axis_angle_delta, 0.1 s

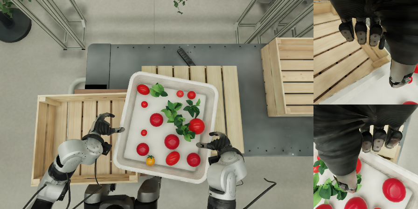R 275 -362 425, 18 63 -76, 42 -74 -52, 63, tips -3 52 141, -4 135 144, -14 81 89, -26 80 83, -44 85 83. L 344 -50 393, 15 -71 -68, 68 58 -46, 63, tips -6 54 141, -6 133 141, 6 83 88, 19 85 82, 36 92 81. Camera 306 -191 1027, 17 -1 -99, -2 -100 1

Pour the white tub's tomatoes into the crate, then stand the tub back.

right position: -0.1 -1.5 -0.4; rotation: -0.63 -0.05 -0.78 2.5; gripper: 6.1
left position: 0.3 -0.5 0.5; rotation: 0.82 0.29 -0.49 1.9; gripper: 6.1
